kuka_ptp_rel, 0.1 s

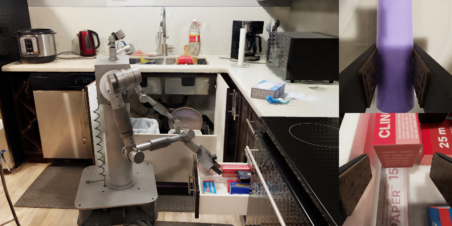R joints 107 -108 -100 -79 -25 52 49, 531 -234 480, 72 -12 -68, -17 -99 -1, 59. L joints 57 103 -113 -19 -3 36 -17, 462 532 211, 21 0 -98, 33 -94 7, 26. Camera 25 -1707 1390, 14 93 -34, 99 -14 0

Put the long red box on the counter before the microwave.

R: PTP_REL {A1 0.87, A2 0.15, A3 0.37, A4 0.89, A5 0.32, A6 -0.06, A7 -0.05}
R: GRIP(57.2)
L: PTP_REL {A1 0.04, A2 0.02, A3 0.08, A4 -0.14, A5 0.19, A6 -0.03, A7 -0.24}
L: GRIP(47.7)
